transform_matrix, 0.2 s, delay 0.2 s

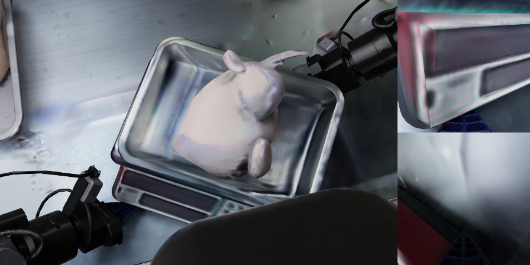R 391 -250 23, 1 75 -67, -49 -58 -65, 0. L 248 117 17, 26 -77 -58, -74 -55 40, 0. Camera 140 15 767, 29 -7 -95, -23 -97 0
right matrix: 0.872 -0.489 0.013 0.391 -0.334 -0.576 0.746 -0.250 -0.357 -0.655 -0.666 0.023; gripper: 0.000
left matrix: 0.625 -0.737 0.258 0.248 -0.328 -0.547 -0.770 0.117 0.709 0.397 -0.583 0.017; gripper: 0.000

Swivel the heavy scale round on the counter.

right matrix: 0.893 -0.448 -0.044 0.362 -0.260 -0.592 0.763 -0.243 -0.368 -0.670 -0.645 0.026
left matrix: 0.587 -0.765 0.265 0.275 -0.346 -0.533 -0.772 0.121 0.732 0.361 -0.577 0.026
